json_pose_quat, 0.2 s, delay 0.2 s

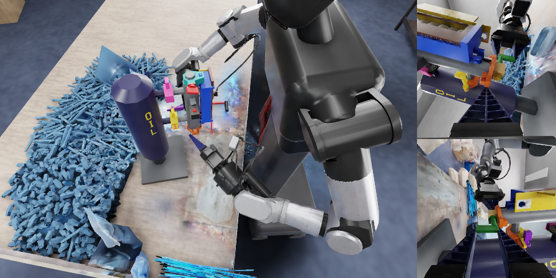R 314 -66 183, -16 99 1, 5 0 100, 43. L 313 32 212, 58 -80 15, -11 -25 -96, 0. Camera 278 469 887, -3 -53 -85, -100 5 0
{"right": {"position": [0.314, -0.066, 0.183], "rotation": [0.075, 0.040, -0.701, -0.708], "gripper": 0.043}, "left": {"position": [0.313, 0.032, 0.212], "rotation": [0.147, -0.276, 0.592, -0.742], "gripper": 0.000}}

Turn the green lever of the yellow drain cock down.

{"right": {"position": [0.309, -0.066, 0.184], "rotation": [0.183, -0.069, -0.698, -0.688], "gripper": 0.000}}
